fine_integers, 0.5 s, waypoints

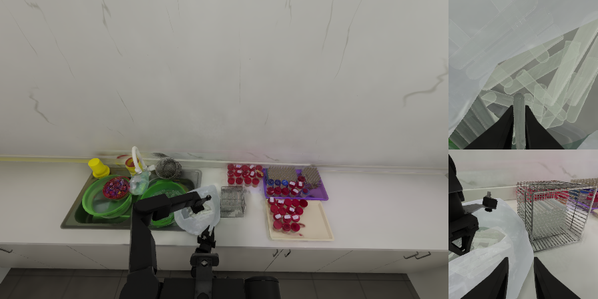R 355 -3 117, 96 -26 -14, -26 -97 -1, 26. L 500 99 28, 0 1 -100, -84 -55 -1, 11. Camera -71 -41 1234, 69 -2 -73, 0 -100 3
35469,-322,11733,22301,-3024,19409,2568,49979,9869,2769,-27557,14899,33,1104

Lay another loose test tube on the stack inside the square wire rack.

35468,-342,11727,22402,-2908,19463,2666,49746,9461,4982,-27689,14752,23,397
